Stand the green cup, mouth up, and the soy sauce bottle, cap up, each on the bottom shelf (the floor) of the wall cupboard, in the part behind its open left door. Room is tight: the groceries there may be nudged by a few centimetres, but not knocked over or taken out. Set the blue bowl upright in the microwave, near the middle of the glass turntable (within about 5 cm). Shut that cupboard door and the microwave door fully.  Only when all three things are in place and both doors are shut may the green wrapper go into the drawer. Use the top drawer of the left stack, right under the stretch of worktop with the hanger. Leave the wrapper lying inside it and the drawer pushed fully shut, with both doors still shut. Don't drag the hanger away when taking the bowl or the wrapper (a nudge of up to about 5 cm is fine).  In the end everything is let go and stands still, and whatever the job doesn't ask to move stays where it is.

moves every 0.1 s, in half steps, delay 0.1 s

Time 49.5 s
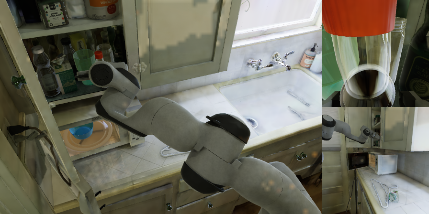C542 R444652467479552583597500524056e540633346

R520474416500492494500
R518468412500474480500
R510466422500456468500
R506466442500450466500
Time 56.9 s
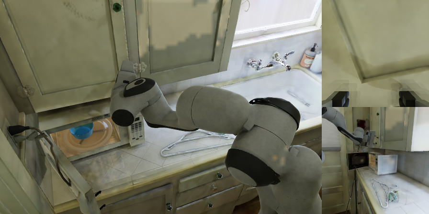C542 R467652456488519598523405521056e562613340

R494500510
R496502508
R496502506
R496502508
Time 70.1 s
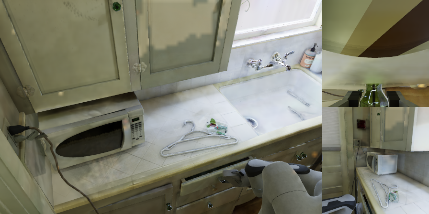C542 R586798426415549520553583520028e682697355

R530500418e512466442
R530500420
R530500422
R530500420
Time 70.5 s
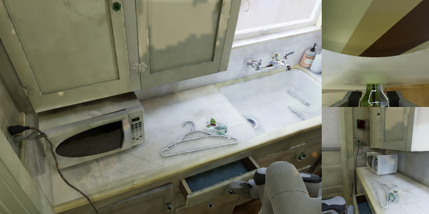C542 R591798412415550520553583520028e684692344

R528500428
R524500438
R514500462
R508500478
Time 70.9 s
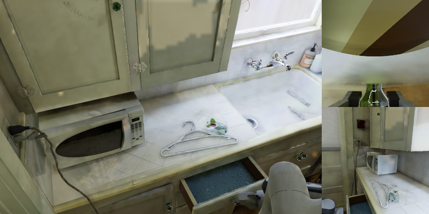C542 R597798396415549520553583520028e684686331

R504500492500498500528
R502500496500498500528
R502500498500500500517
hold
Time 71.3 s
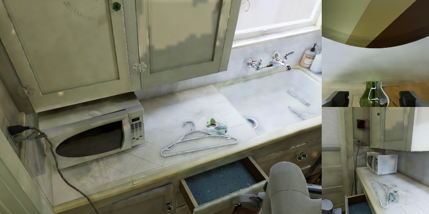C542 R598798394415549519553583520057e684685329

hold
hold
hold
R510494498
R520488496
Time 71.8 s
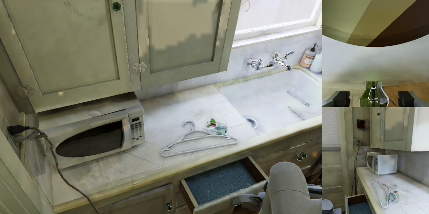C542 R598798394415549520553583520054e684685329

R544460492500498500500
R560436490500494500500
R558398498496488502500
R544376506494484502500
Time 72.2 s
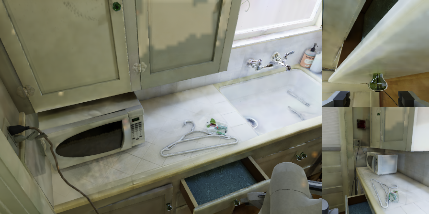C542 R607789393415550517552582521054e682672323

R528370532492472496524
R522380550492464488524
R508400582490456482512
R500418598490450476500
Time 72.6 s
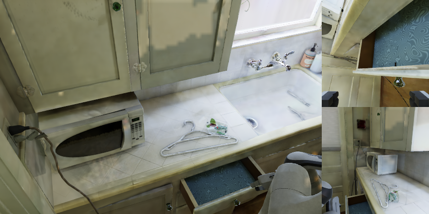C542 R613766398415553500551581528080e676651323

R493434610492446474500
R493438610492446472500
R487442610498450472500
R483446614504452470500
